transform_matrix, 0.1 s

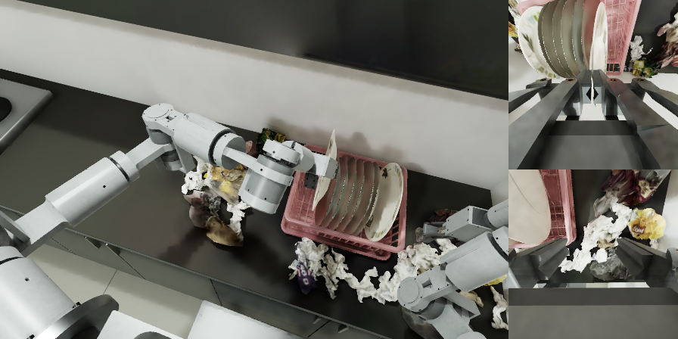R 446 -372 212, 16 0 -99, 1 -100 0, 67. L 493 -37 322, 55 -24 -80, 14 97 -20, 2. Camera 15 -10 981, 53 18 -83, 33 -94 0
right matrix: 0.988 0.012 0.155 0.446 0.011 -1.000 0.001 -0.372 0.155 0.000 -0.988 0.212; gripper: 0.067
left matrix: -0.823 0.136 0.551 0.493 0.000 0.971 -0.238 -0.037 -0.567 -0.196 -0.800 0.322; gripper: 0.002

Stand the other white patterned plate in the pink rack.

right matrix: 0.987 0.009 0.158 0.448 0.009 -1.000 0.000 -0.372 0.158 0.001 -0.987 0.215; gripper: 0.068
left matrix: -0.823 0.142 0.550 0.493 0.004 0.970 -0.244 -0.037 -0.568 -0.199 -0.799 0.300; gripper: 0.000
